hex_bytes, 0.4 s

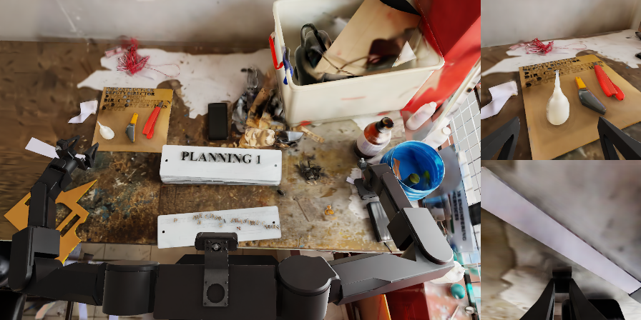R 476 1221 336, 4 98 -20, 99 -1 16, 13. L -534 1111 502, 36 25 90, 93 0 -37, 75. Camera 1234, 1 93 37, 100 -1 0

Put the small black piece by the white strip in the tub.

7FB8087FD800800800FFF8008008008008008003F2
